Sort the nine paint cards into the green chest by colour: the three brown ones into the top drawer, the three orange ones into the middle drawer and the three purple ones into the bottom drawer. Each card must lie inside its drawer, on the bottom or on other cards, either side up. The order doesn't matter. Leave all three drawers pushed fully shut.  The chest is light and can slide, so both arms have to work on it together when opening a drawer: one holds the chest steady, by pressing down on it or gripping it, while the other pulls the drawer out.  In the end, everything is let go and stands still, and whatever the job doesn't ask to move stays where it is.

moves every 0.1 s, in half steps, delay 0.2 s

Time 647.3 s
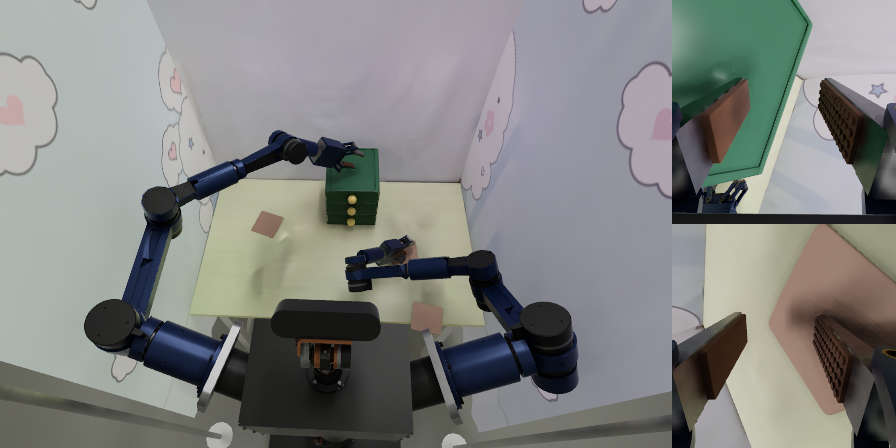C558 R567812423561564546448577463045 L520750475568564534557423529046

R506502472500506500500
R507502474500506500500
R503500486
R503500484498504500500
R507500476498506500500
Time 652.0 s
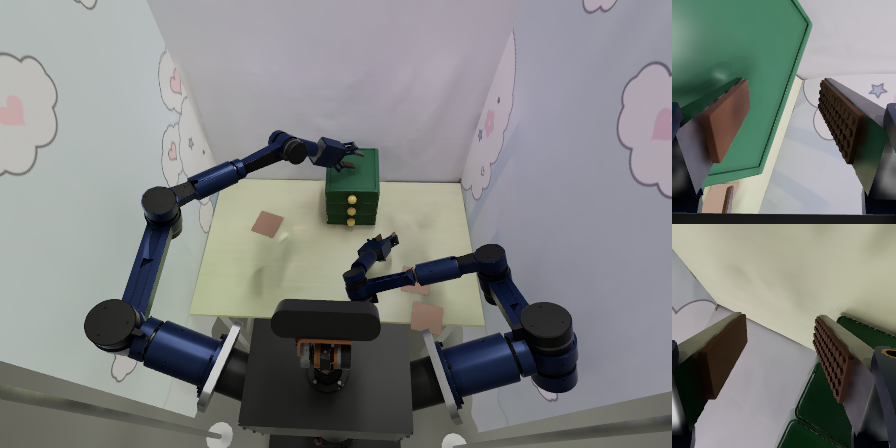C558 R542791428535557574409540512045 L520750475568564534557423529046

R400414540534482538500
R425432524524486529500
R457460512513492515500
R486486503504496504500
hold
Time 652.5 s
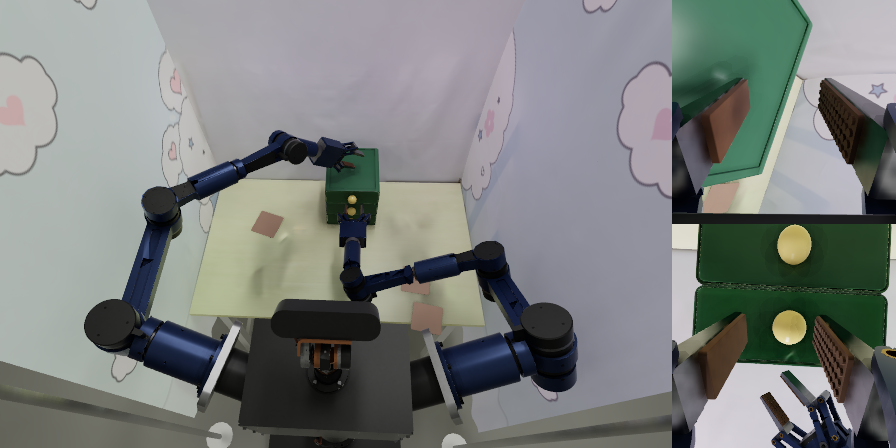C558 R515770441505536593400501505045 L520750475568564534557423529046

hold
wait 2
R500502506 L500508500
R501504512 L500514500
R501504512 L500516500
R500504508 L500512500
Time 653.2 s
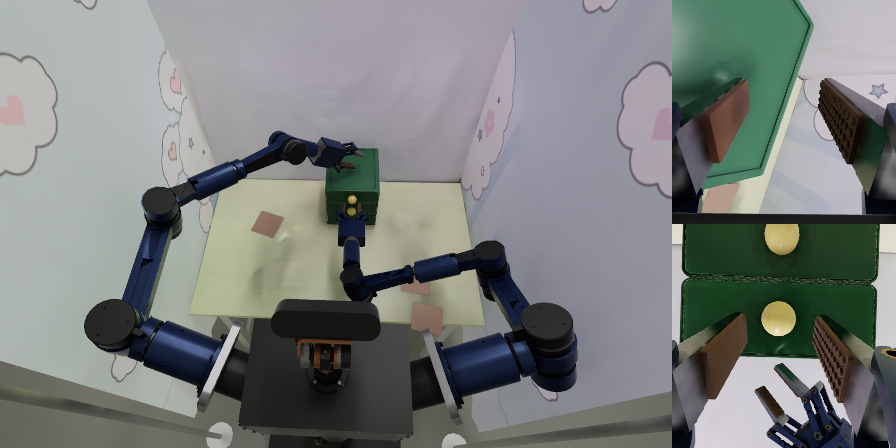C558 R514769441503536593400500504045 L520751475568564534557423529046

R500504508 L500512500
R501502510 L500512500
R500502508 L500512500
R500504508 L500510500
R500502506 L500506500
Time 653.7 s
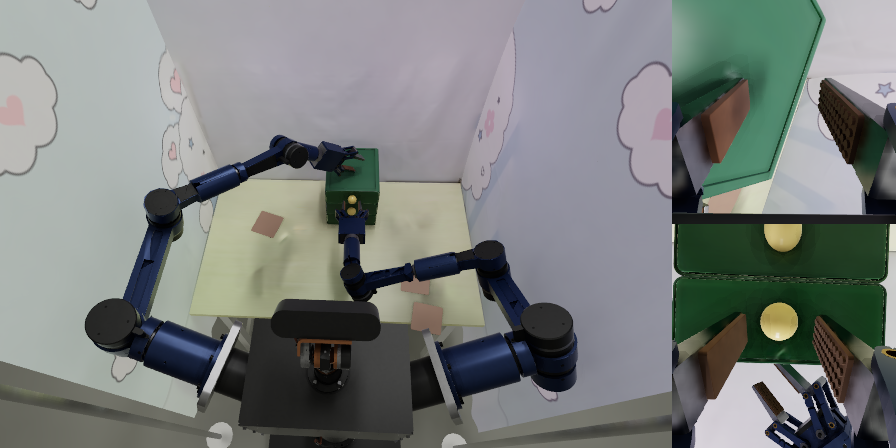C558 R514770444504535593400500504045 L520755475569564534558424529046

R502502504 L500504500
R502502506 L500504500
R500502506 L500504500
R500502506 L500504500
R500502506
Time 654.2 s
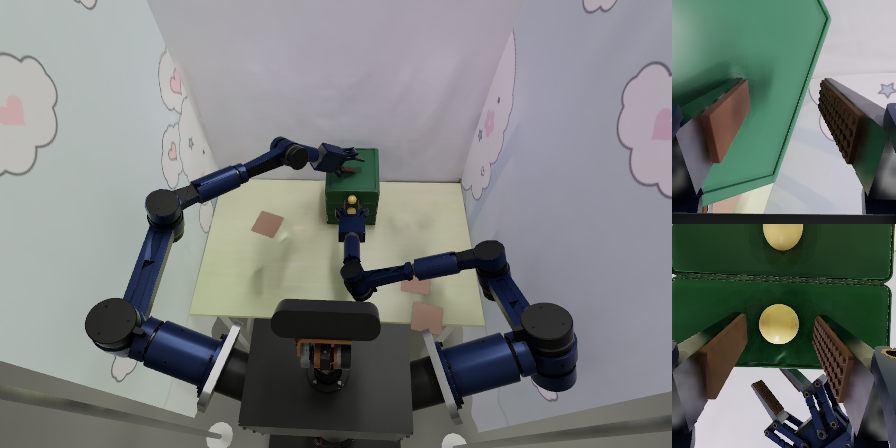C558 R514770446503535593400500504045 L520756475569564534558424529046

R500502506 L500502500
R500502504
R500502504 L500502500
R500502504
R500500504 L500502498
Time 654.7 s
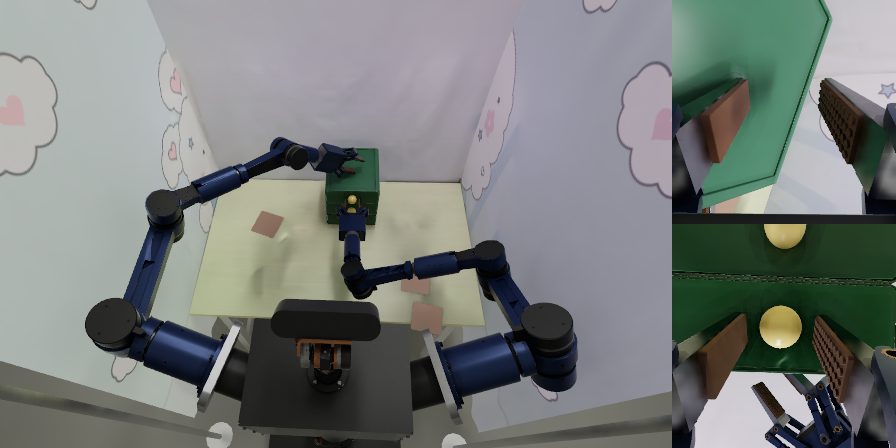C558 R515771447504535593400500504045 L520757475569564534557423529046

R500500504 L500502500
R500502504 L498504500
R500502504
R500502504
R500502504 L500502500
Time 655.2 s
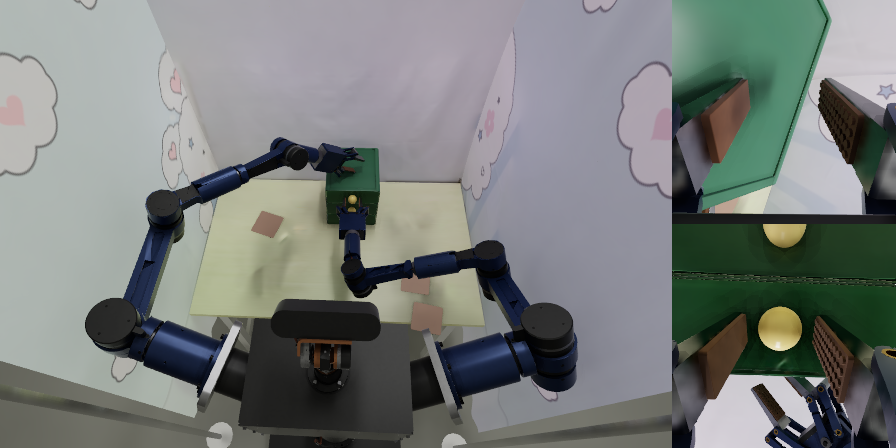C558 R515771448504535593400500504045 L520757475569564534557423529046

R500502504 L500504500
hold
hold
hold
hold
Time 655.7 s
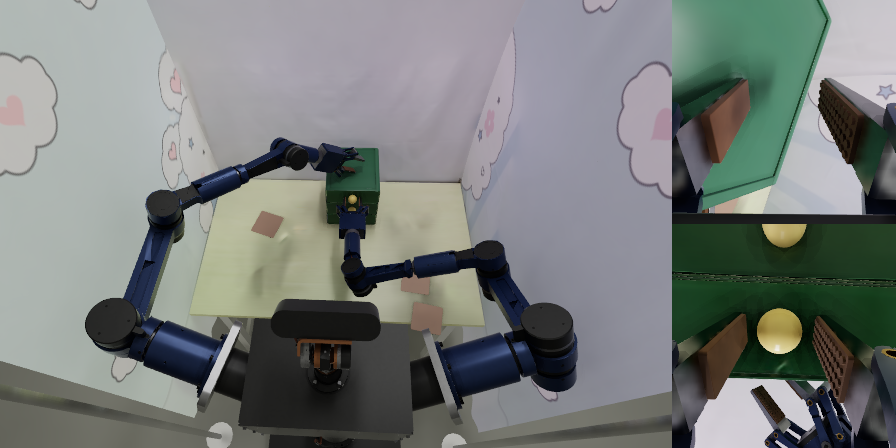C558 R515772449504535593400500504045 L520757475569564535557423529046

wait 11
R500502502502500500493
R502504504502500500493
R502504502500500500484
R502500500500500500484
R500500500500500500488
R498500500500500500491
R500500500500500500492
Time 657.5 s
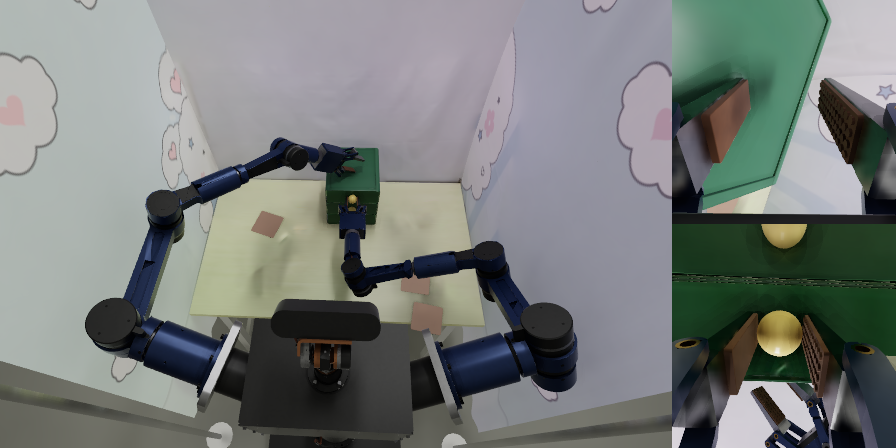C558 R515772450504535594400500504030 L520757475569564535557423529046

R502500502500500500492
R499500488
R499500476
R499500474
R498500472
R498502472
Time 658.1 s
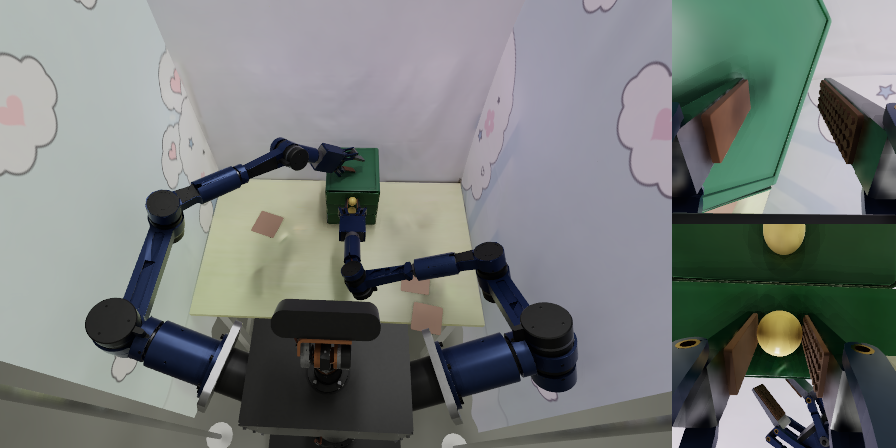C558 R515772447504535594400500504030 L520757475569564535557423529045

R498502472
R499500484
R499500484
R499500476
R499502474 L500504498
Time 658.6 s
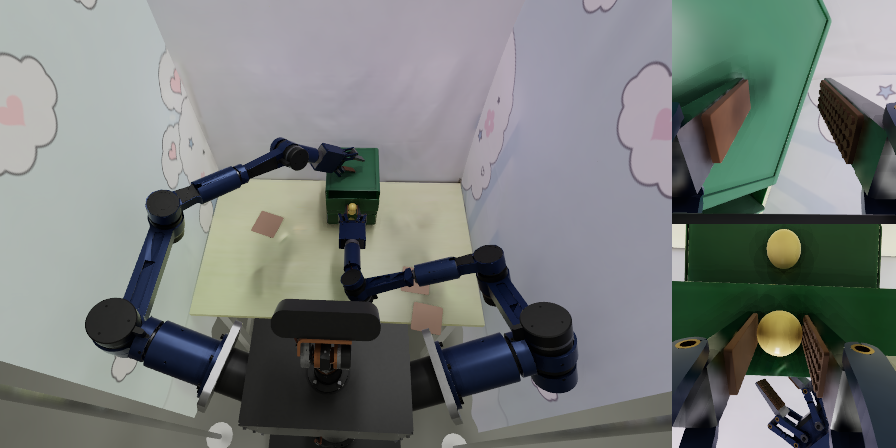C558 R515772440504535594400500504030 L520757475569564535557423529045

R498500472 L500504496
R498500472
R498502472
R499502484
R499502484
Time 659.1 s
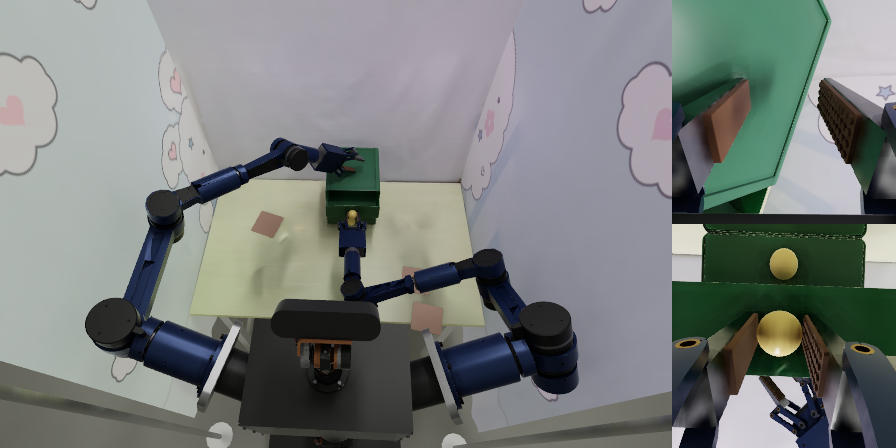C558 R514772433504535594400500504030 L520757475569564535557423529045

R499500476 L498502498
R499500474
R498500472
R498502472
R498502472 L498502498
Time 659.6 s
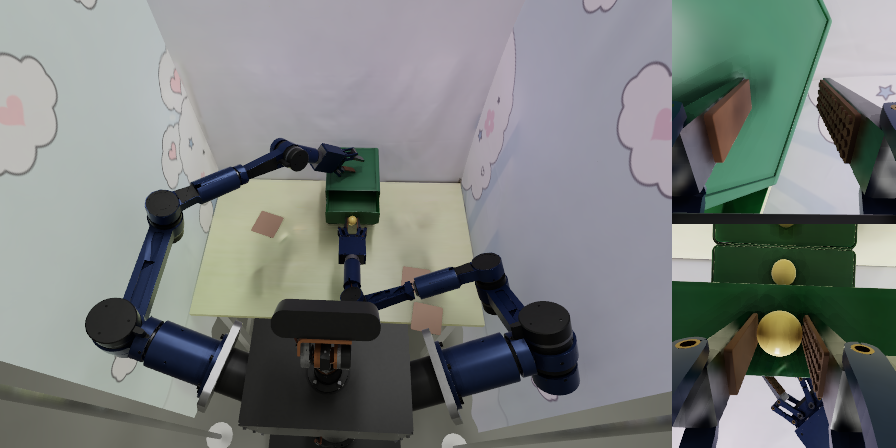C558 R514772427504535594400500504030 L520757475569564535557423529044

R499500484
R499502484 L500502496
R499500476 L500502496
R498500472 L500504498
R498502472
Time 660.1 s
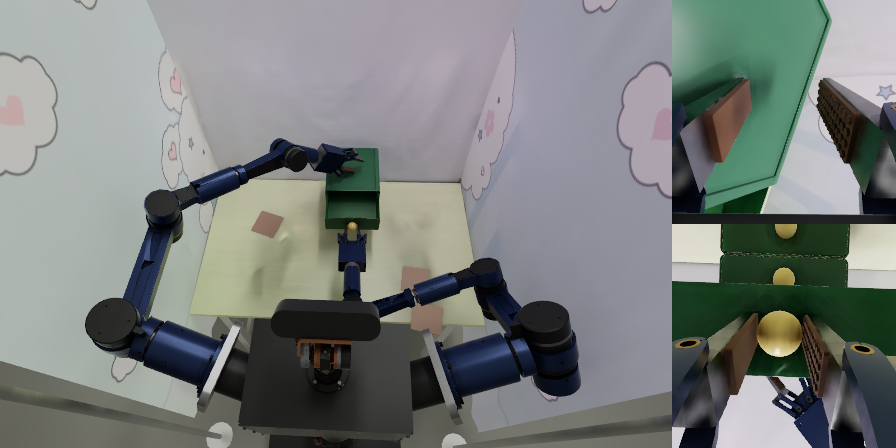C558 R514772421504535594400500504030 L520757475569564535557423529044

R499502476 L498502498
R499502480 L498502496
R499500482 L500502496
R499500490498500500516 L500502496
R500502496498500500516 L500502496
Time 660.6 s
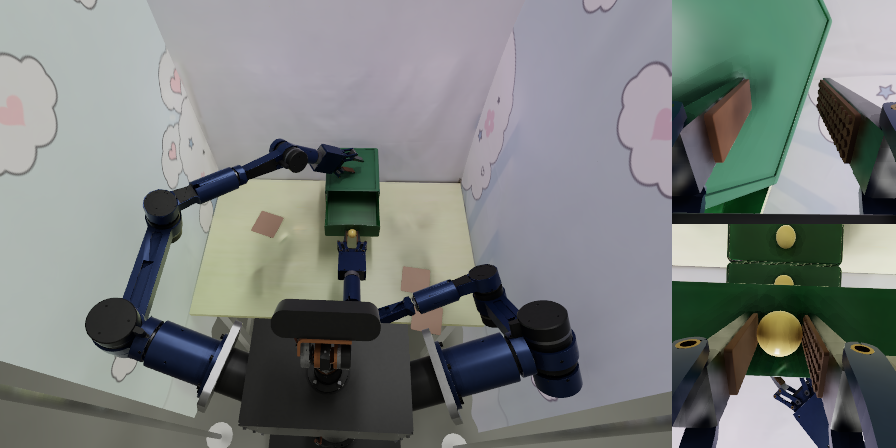C558 R513772415504535594400500504030 L520757475569564535557423529044

R500496492500500500512 L500498498
R499492484 L498492498
R499492484 L500486498500500500509
R499494488 L500480500500500500509
R499496490 L500480502500500500506
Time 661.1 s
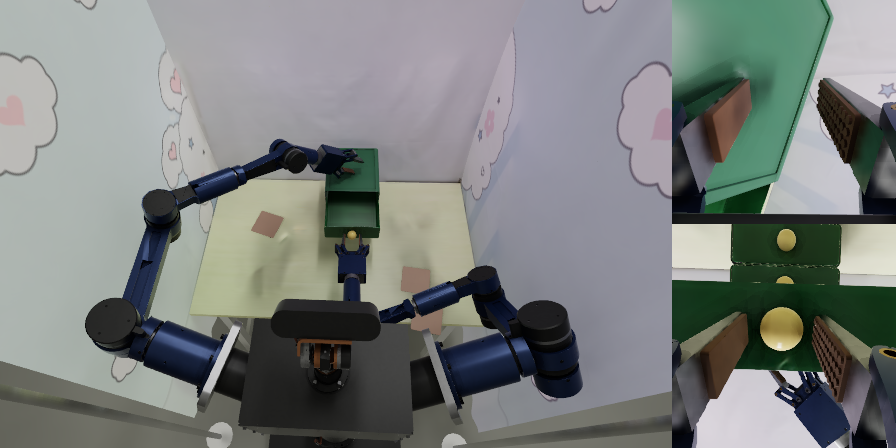C558 R514771412504535594400500504044 L520757473568564535557423529045

R500498492 L500484502
R500498492 L500486500500500500493
R500496492 L500486500500500500493
R500496494 L500486500500500500495
R500498494 L500488500
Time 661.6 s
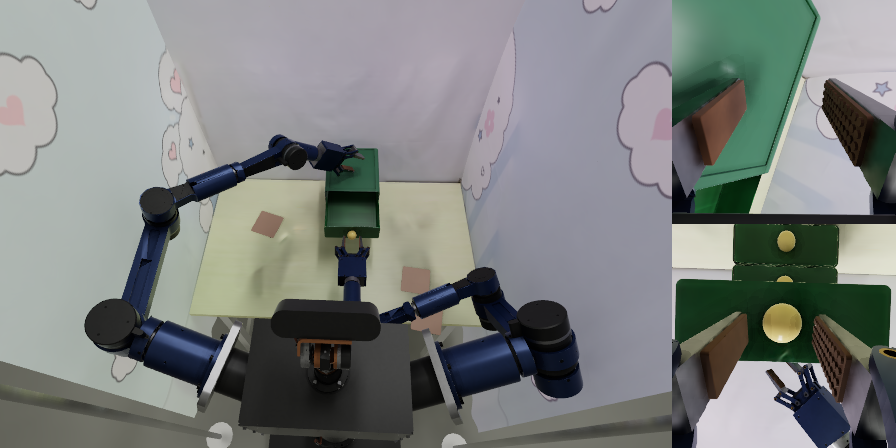C558 R513770409504535593400500504044 L520752473568564534557423529048

R500498494 L500488502
R500498494 L500490500
R500496496500500500509 L500496500
R500494498500500500509
R500492498500500500506
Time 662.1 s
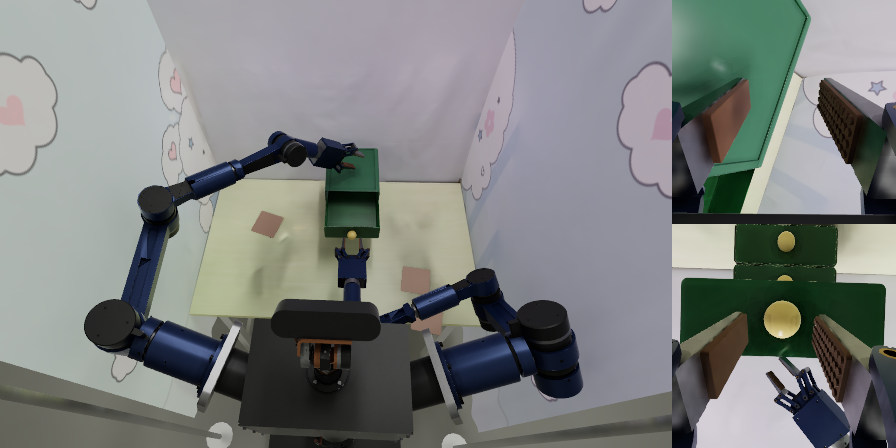C558 R513769408504535593400500504045 L520749473568564534557423529045

R500492498
R500494500
R500496500
R500496500
R500496498
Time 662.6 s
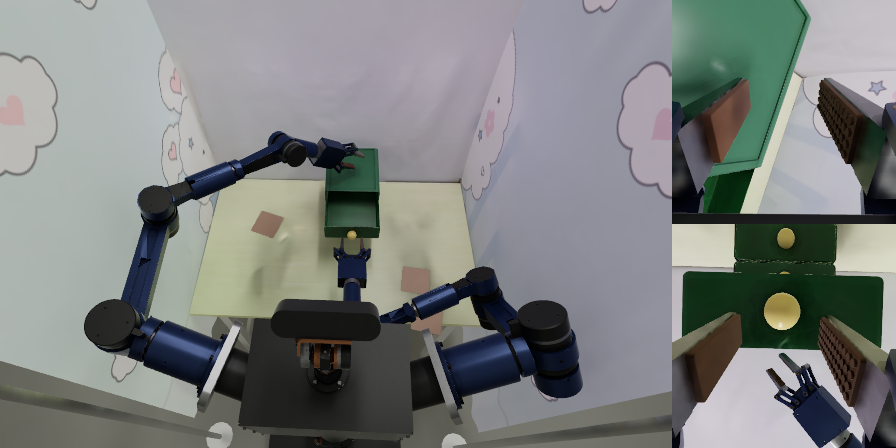C558 R513767407504535594400499504051 L520749473568564534557423529045

R500496498
R500496500
R500496500
R500496500500500500494
R500496498500500500494
